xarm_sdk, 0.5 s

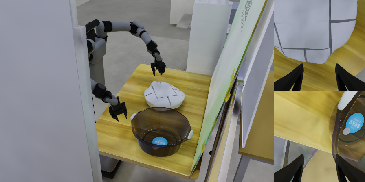R 389 -414 224, 24 13 -96, 83 48 28, 49. L 451 142 239, -1 0 -100, -85 -53 1, 50. Camera 889 -1511 1250, -28 77 -56, 94 34 0
right.set_servo_cartesian([389.1, -414.2, 224.5, 164.0, 0.4, 119.7])
right.set_gripper_position(461)
left.set_servo_cartesian([451.3, 142.0, 239.0, 179.6, 0.1, -58.0])
left.set_gripper_position(471)

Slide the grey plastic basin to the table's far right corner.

finish()
